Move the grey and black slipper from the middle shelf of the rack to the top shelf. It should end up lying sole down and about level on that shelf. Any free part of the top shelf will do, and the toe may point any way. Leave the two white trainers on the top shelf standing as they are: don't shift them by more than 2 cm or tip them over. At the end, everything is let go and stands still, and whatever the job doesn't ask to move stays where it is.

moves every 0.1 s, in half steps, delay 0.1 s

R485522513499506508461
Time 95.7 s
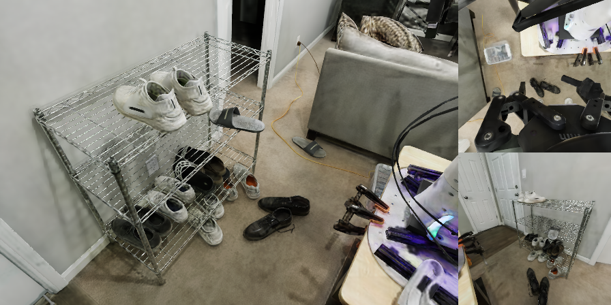C542 R635556427523597493435510424087e674493327

R471546527498514516461
R458564538498520522463
R453574544497524526474
R449578547497524526484
R449574545497524526494
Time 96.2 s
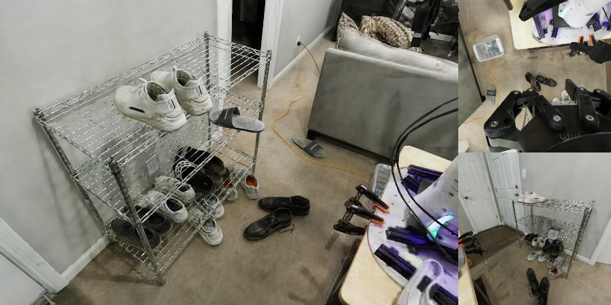C542 R630564432512599490429502429051e672491331

R449572545499524526500
R447572545499526528500
R449570545499526528500
R449572545497526528500
R447572547497526526500
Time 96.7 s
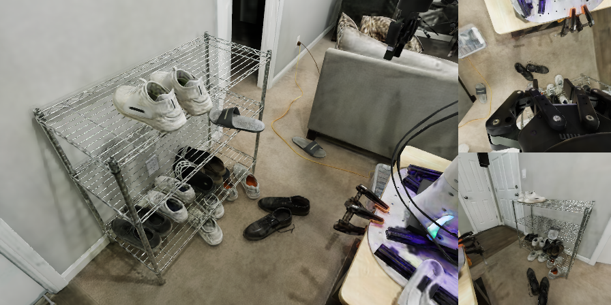C542 R621578440494599488421488440048e669488339

R449570545497524526500
R449572547499524526500
R449572549499524526500
R453570548499522526500
R453572548499520526500
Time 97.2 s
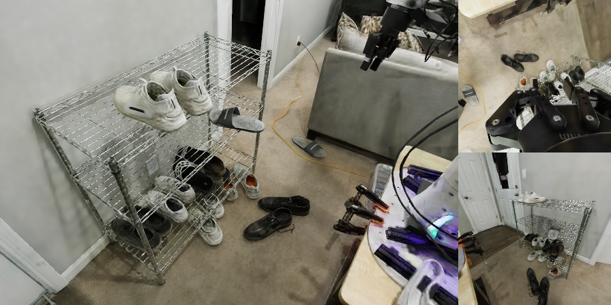C542 R612591448475596489416473453048e664486349

R455574550499520526500
R457574550500520524500
R459576552500520524500
R458576556502520522500
R460574556502520522500
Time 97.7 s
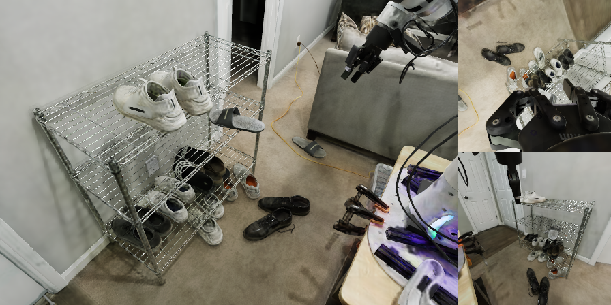C542 R602604455457590491416457467048e655485361

R462574560502520520500
R461574564502520520500
R463574567502518518500
R463576569502518518500
R459578566502518520500
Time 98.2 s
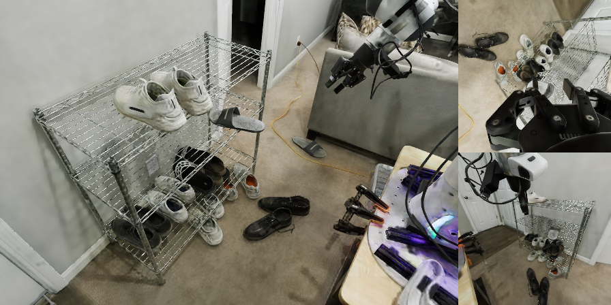C542 R594617462442581498421443480048e639487374

R457574564502516520500
R455576564500516522500
R455576564500518524500
R457574564499518526500
R457574564501518526500
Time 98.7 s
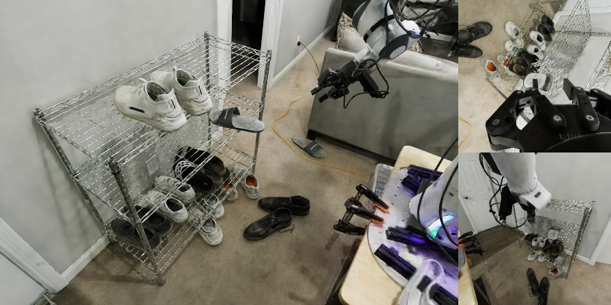C542 R585630471431572506428432491048e622496387

R455574564501518526500
R455572564501518526500
R455572564501518526500
R453574564501520528500
R456572562501520528500
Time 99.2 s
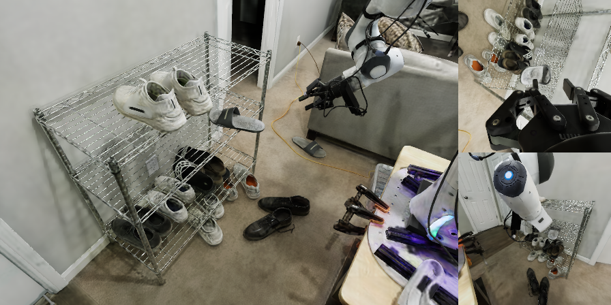C542 R577644479422561515439421501048e613508400

R456572562501520528500
R456572562501520528500
R458566562503518526500
R469548549504512521500
R473540546504512519500
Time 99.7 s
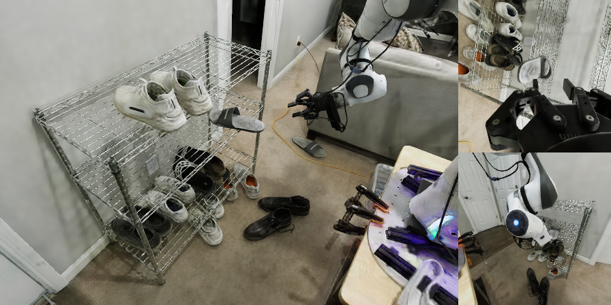C542 R569657487416549525452413510048e609523410

R476530542504510517500
R478524540504510517500
R480520536505510515500
R485518533503508512500
R487514529503508512500
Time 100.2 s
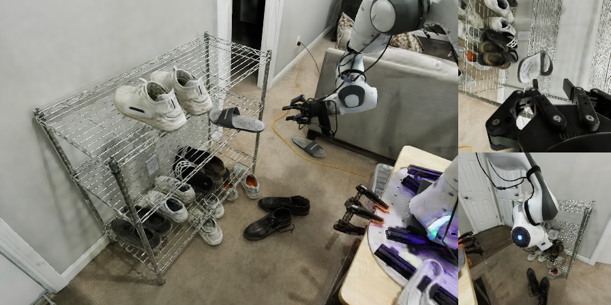C542 R565664492415542530459409513048e608531415

R487510527503506510500
R487510525503506510500
R489508525505506511500
R490508523503506510500
R494504519503504508500
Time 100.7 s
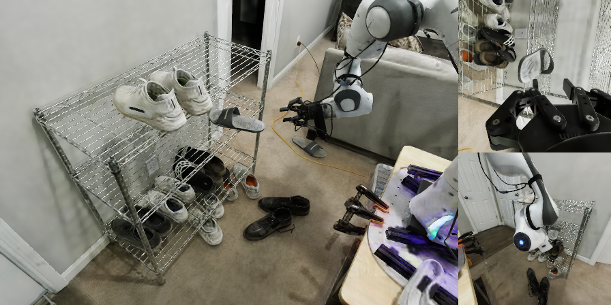C542 R563667494414540533463408514048e607535417

R496500518503504508500
R498496516503504506500
R499494514503504506500
R499492514503502506500
R497492512503502506500
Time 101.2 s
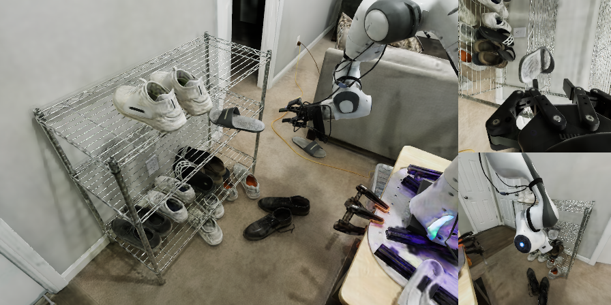C542 R563668495414538534465408515048e608537418

R499494512504502504500
R501498508
hold
hold
hold
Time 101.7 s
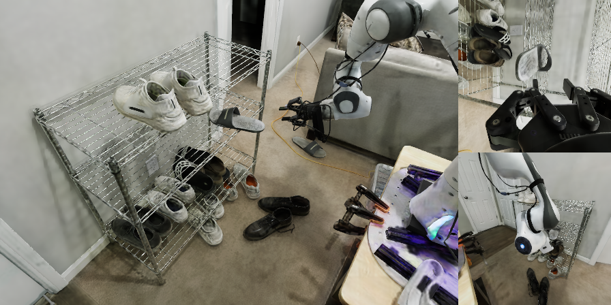C542 R563667496413536535467407514048e609537419

hold
hold
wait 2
R500524500505500509500
R500548502508500517500
R502576504511500527500
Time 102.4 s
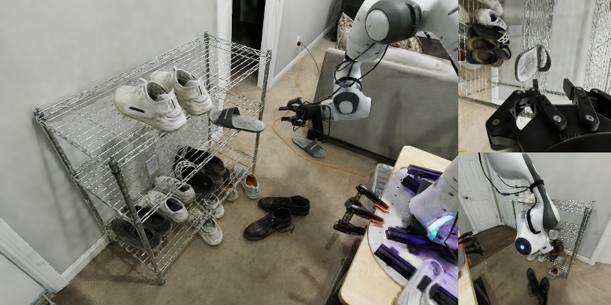C542 R562668496413534535469406512048e610540420

R505598507513500533500
R499608514513500535500
R492608519514500536500
R469598527513500531500
R451588531511498527500
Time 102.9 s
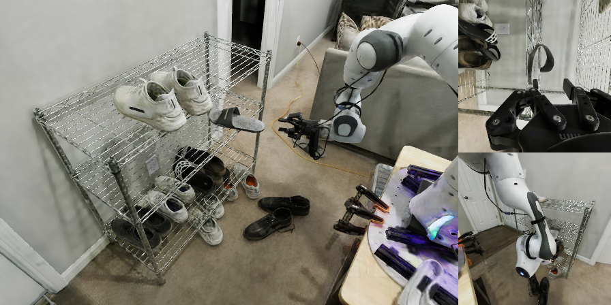C542 R562683496409513538488401505048e615562427

R428568535510498521500
R414550540509496515500
R414530538505496509500
R420522538
R433518531
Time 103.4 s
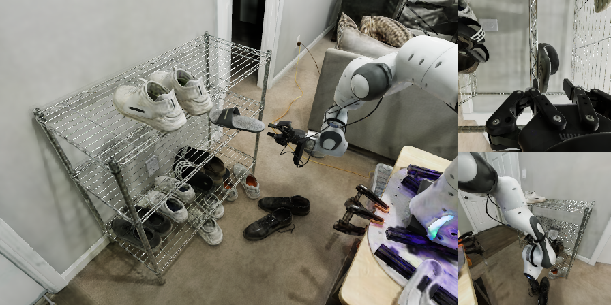C542 R550692502408499539500400498048e617583426

R441516526494496497500
R456516516492496497500
R465518511492496497500
R478518504492498497460
R484520500492498497460
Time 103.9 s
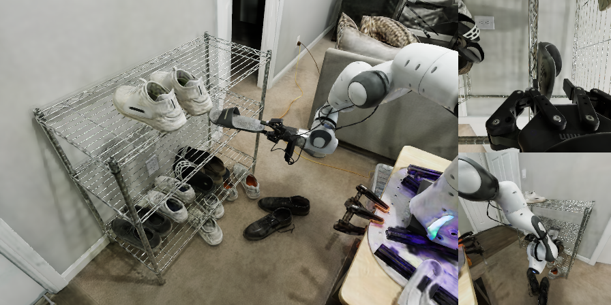C542 R543692506408498539501400496047e616588425

R488518497492498497460
R488518497492498497464
R488516497492498497475
R488512499492498497485
R490512497492498495487
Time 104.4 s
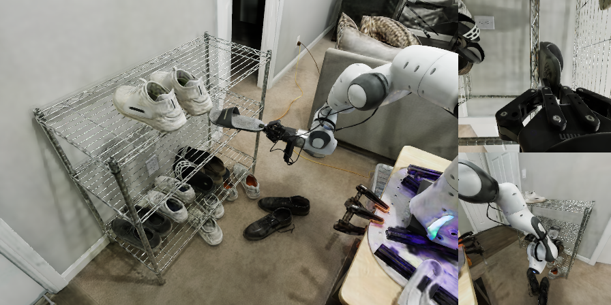C542 R542693507408498539501400497013e616590424

R492510497494498495487
R494508495496498498487
R498506496
R502504496
R504502498
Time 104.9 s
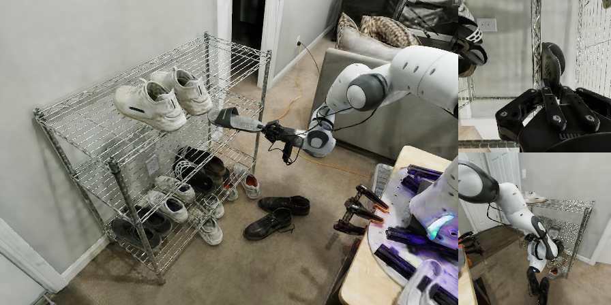C542 R540694506408500539500400500013e615589424

R504502498
R502490498
R502478498
R502458498
R502438496
R502440496
R501446494e504434519
R501456492e505448515
R501466488
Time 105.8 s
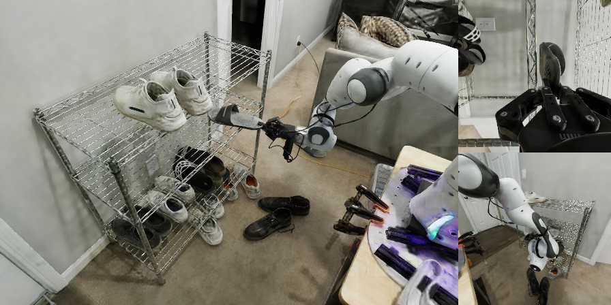C542 R541691507408501539499400500013e615585425

R501468490
R501470490
R501472492
R505480492
R509492493
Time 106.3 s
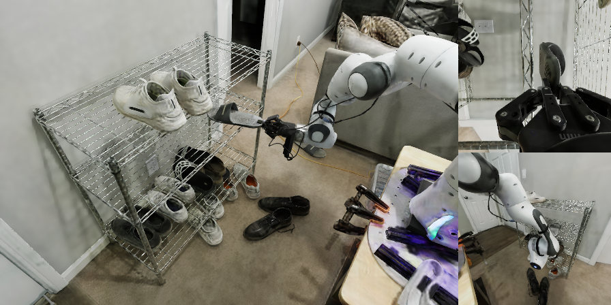C542 R540687507407501538500400501013e615582426

R509500493
R505504494
hold
hold
hold
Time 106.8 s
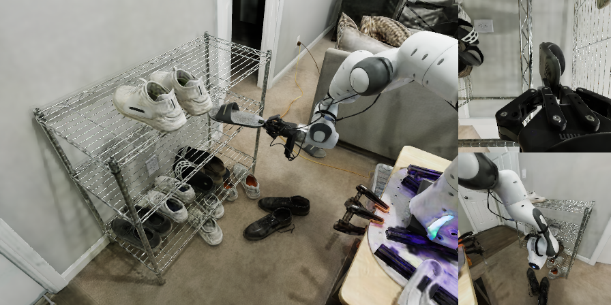C542 R541687506408501538500400501013e616580427

hold
R500502504
R500502504
R500502504
R500502504
R500502504
R500504504
R508486497500500498490
R517472490501500494490
R534444477499500492490
R550418465495500487490
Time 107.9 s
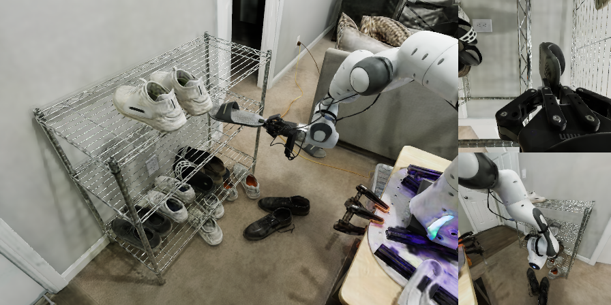C542 R542685506408500538500400500013e616577427

R572394445493500485490
R590378429492500483490
R603372414492500481490
R580402426491502485490
R580402420491502487490
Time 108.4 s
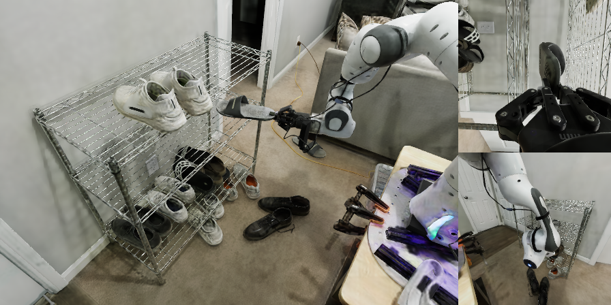C542 R554671501407507537493400501013e617556428

R583402412493502487490
R596396403493500487490
R606382404493502487490
R580402428495502491490
R578396427497504492490
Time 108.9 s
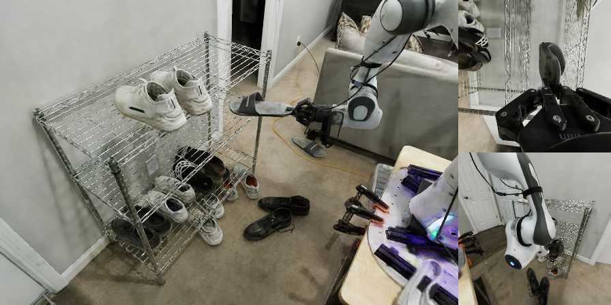C542 R569657489408515536485401505013e621534423

R572386427497502494490
R578374423497502494490e557360417
R569350433498504498490e562356404
R560334444500504502490
R538372458
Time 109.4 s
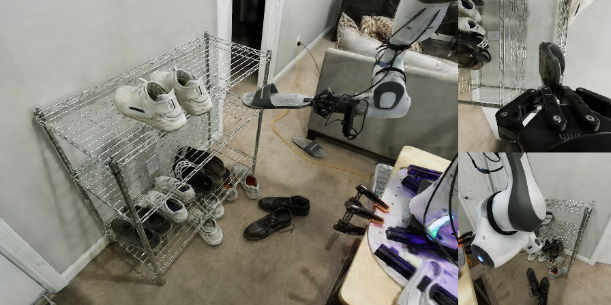C542 R581638480408517536483402505013e628516414

R511372475499504508490
R487372491499504512490
R461394508499502514490
R441414522499502514490
R429436531498502516490
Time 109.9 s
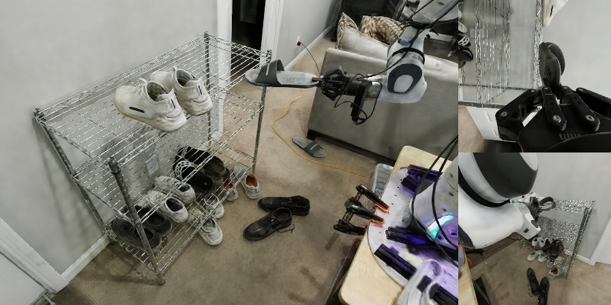C542 R581616480407509537490400500013e633503403

R445462529497504512490
R440480538497504508490
R437490548495504508490
R428498559495504506490
R441504550494504503490
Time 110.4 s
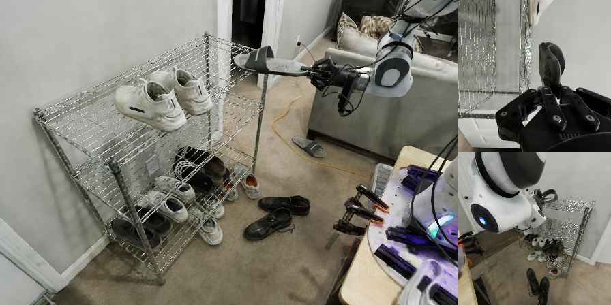C542 R570608485407502536497400497013e631502402

R436512554494504501490
R434516560494504501490
R425516567494504501490
R438516556492504499490
R434518556492504499490
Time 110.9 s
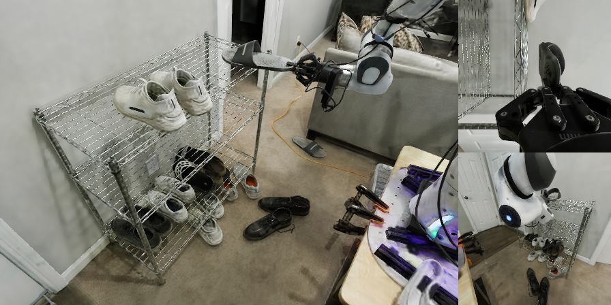C542 R558608493407499536500400496013e626507405

R430518559492504499490
R423518567492506499490
R436518556492504499490
R434522556492504499490
R432524559492504499490
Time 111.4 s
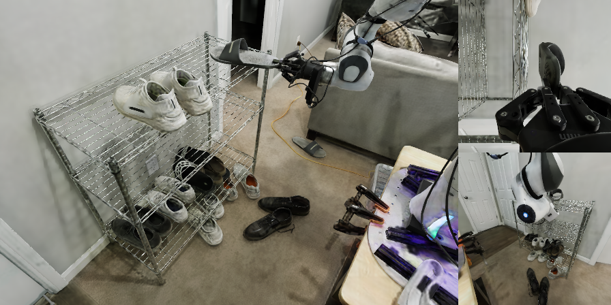C542 R546609501407499536500400496013e621513409

R423524567492506499490
R436522556492506499490
R436528552494506499490
R443530549492504499490
R449532549492504499490
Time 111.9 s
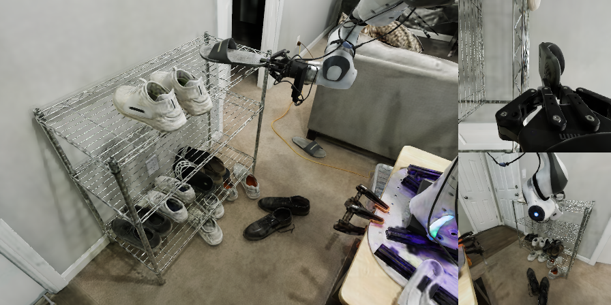C542 R535612508407498536500400496013e616519413

R462526538492506499490
R469528533492506499490
R475530528492506499490
R477530526492506499490
R480528522492506499490
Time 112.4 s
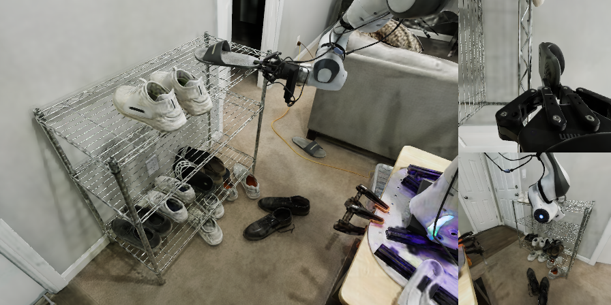C542 R530616512407498536500400496013e614526415

R482526518492506499490
R484526517492506499490
R486524515494506499490
R489520513494504499490
R489518511494504499490
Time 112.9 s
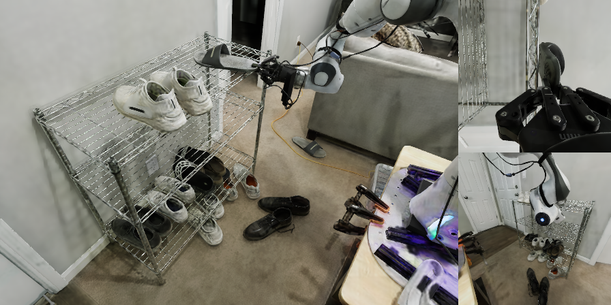C542 R528620514407498536501400497013e613529417

R491516511494504499490
R491512509494504499535
R491508509494504499535
R491504509494504499534
R491504507494504499525
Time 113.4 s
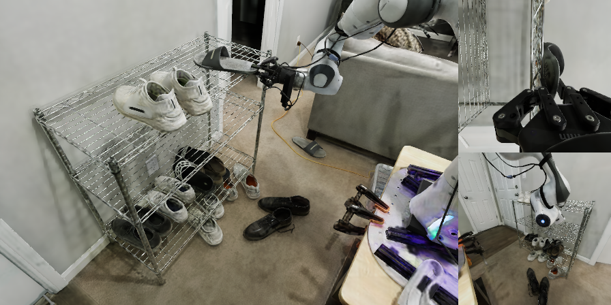C542 R528622514407498536500400497027e612531418

R493508505494506499515
R493510505492506499506
R496512504494504497500
R496510502494502497500
R498506502
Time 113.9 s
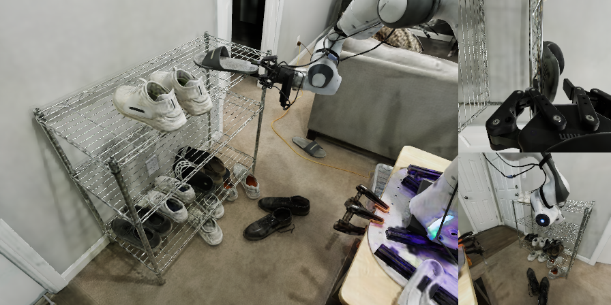C542 R527622515407499537501400498048e612531418

R500504504
R502502504
hold
hold
hold
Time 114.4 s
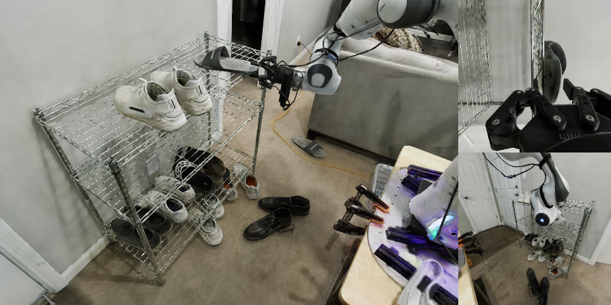C542 R527623515407500538500400500048e611531417

hold
hold
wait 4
R517496492
R536494486
R561490472
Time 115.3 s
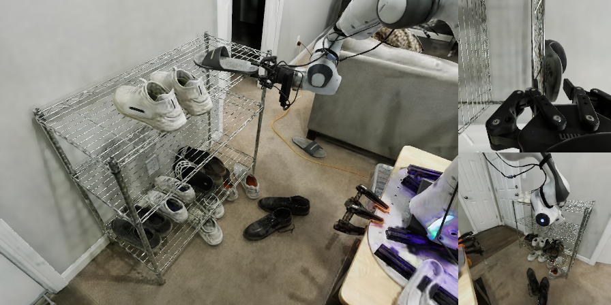C542 R528623516408500538500400500048e612531418

R583486458
R569480457
R576454447499498494500
R578430440497498486500
R577398435492496477500
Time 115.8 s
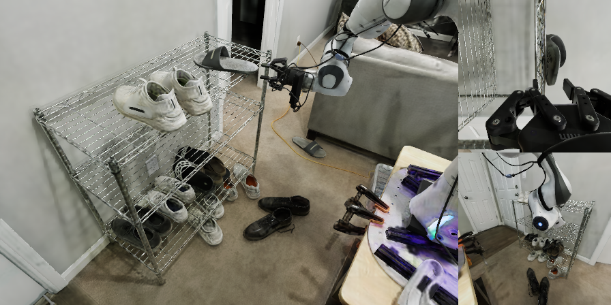C542 R539624514408502539498400501048e615527417

R573376437489498469500
R552398443490498475500
R530428447493498485500
R513470447495498491500
R507502454494496495500
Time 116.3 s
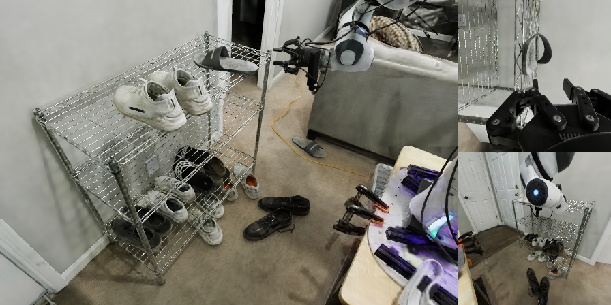C542 R548607511409514540486401504048e620510406

R506510462496496496500
R505506468496496496500
R504496476
R504490484
R503488492
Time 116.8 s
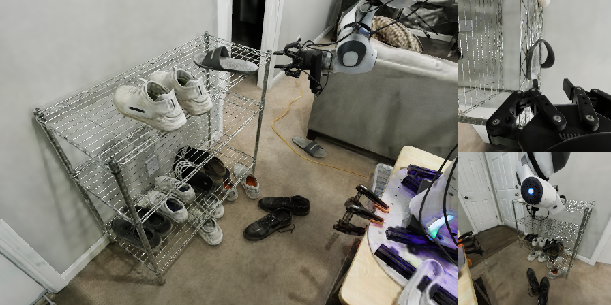C542 R549609507409517538484402507048e621508404

R502492496
hold
hold
R498504502
R498504504
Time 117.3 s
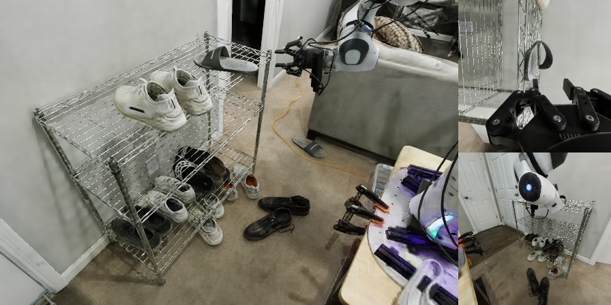C542 R550607506409518538484402506048e622506403

R498502504
R500502504
R500502504
R500502504
R498502504
R498502504
R498502504
R498502504
R498502504
R498502504
R498502504
R498502504
R498502504
R500502504
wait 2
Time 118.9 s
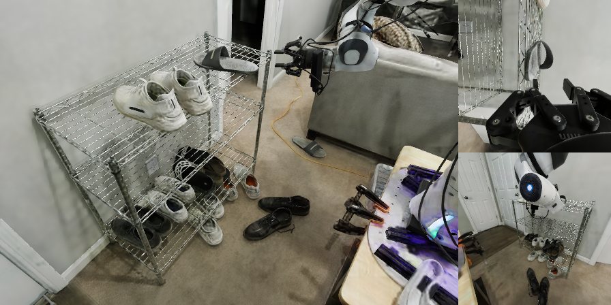C542 R549607506409518538484402506048e621507403

done
